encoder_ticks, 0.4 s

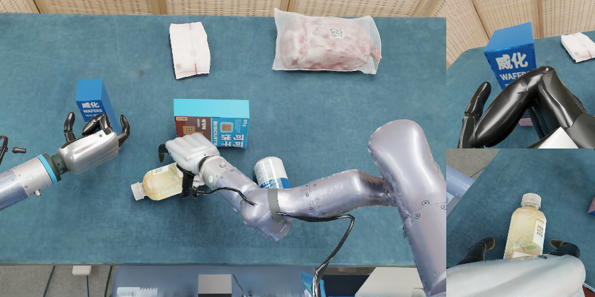R joints 70 -112 21 -84 -19 51 -51, 345 96 52, -26 44 -86, 85 53 1, 87, tips -7 78 135, -17 149 141, -25 76 98, -38 82 79, -53 78 68. L joints -49 -90 37 -60 83 92 89, 433 252 146, 92 20 -35, 13 -97 -21, 88, tips 5 75 136, 17 150 140, 25 80 93, 39 85 77, 54 82 65. Camera 0 2 854, 46 -1 -89, 2 -100 2
2842,779,2289,1095,1828,2625,1469,87,-7,78,135,-17,149,141,-25,76,98,-38,82,79,-53,78,68,1486,1019,2464,1368,2992,3099,3056,88,5,75,136,17,150,140,25,80,93,39,85,77,54,82,65

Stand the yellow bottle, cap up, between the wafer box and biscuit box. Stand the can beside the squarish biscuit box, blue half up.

2826,995,2297,943,1828,2475,1461,94,-7,78,135,-17,148,141,-25,76,98,-38,82,79,-53,78,68,1400,1140,2393,859,2827,3049,3242,94,5,75,136,17,149,140,25,80,93,39,85,77,54,82,65
